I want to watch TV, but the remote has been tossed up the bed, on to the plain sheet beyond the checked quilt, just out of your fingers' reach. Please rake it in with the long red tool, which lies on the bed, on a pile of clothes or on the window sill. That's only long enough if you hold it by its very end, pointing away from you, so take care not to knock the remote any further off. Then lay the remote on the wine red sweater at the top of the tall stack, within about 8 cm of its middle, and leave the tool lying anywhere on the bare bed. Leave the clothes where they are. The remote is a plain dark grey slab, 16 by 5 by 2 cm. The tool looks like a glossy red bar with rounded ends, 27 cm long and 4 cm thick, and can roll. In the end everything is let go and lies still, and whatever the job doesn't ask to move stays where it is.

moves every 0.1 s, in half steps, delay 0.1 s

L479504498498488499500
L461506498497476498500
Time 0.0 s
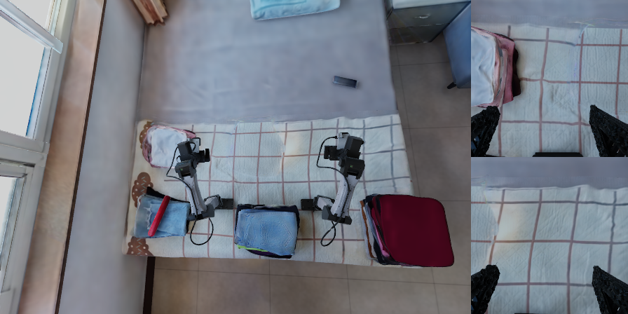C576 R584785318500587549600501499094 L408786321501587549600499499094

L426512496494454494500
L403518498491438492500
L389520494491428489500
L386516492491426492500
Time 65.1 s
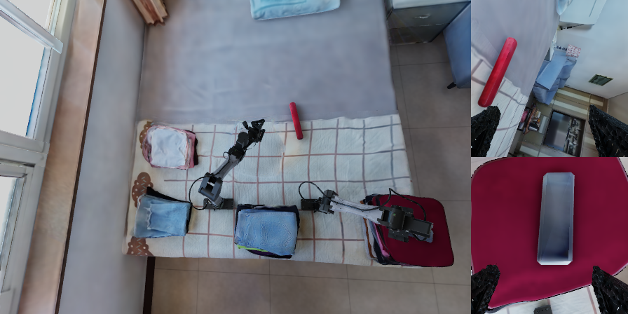C576 R645777227553584487473503404093 L497806362566524571501405531093

R510414478481508463500
R510424481484508466500
R513440484487506472500
R520456487491504477500
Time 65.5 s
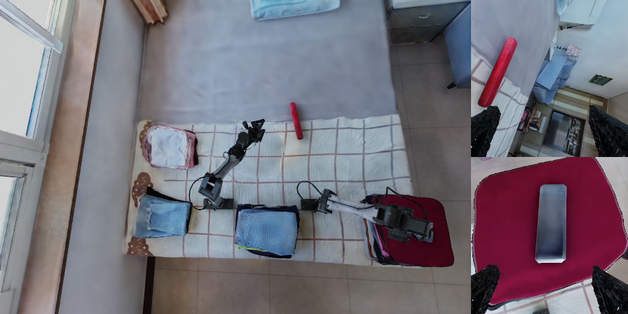C576 R643770226560578482471500404093 L497806362566524571501405531093

R525474488494504484500
R523486491498502489500
R515494496499500494500
R510500499
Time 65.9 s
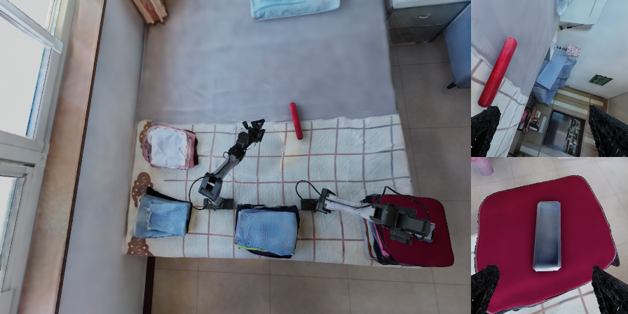C576 R645766224565573479470499405093 L497806362566524571501405531093

R504504501
R503506499
R502506501
R502508501
R502506501
R502506501
R502506501
R502506501
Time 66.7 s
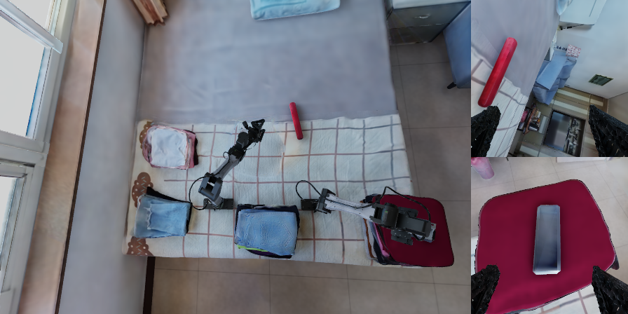C576 R646766224566572478469499405093 L497806362566524571501405531093

R499504502
hold
hold
hold
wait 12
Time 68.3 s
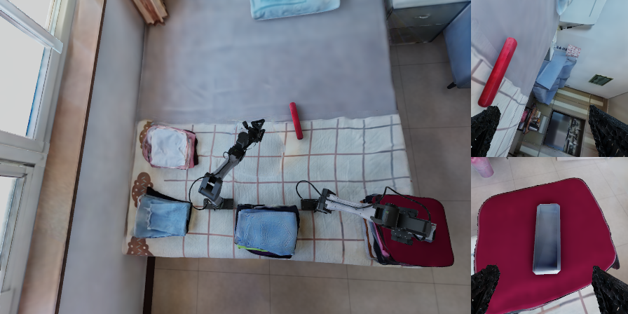C576 R646766224565573478469499405093 L497806362566524571501405531093

hold
hold
hold
hold
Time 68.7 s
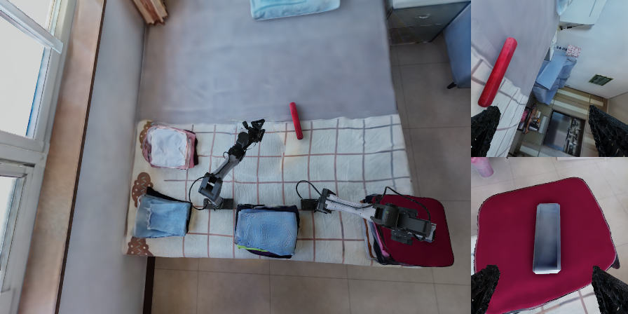C576 R646766224565573478469499405093 L497806362566524571501405531093

done
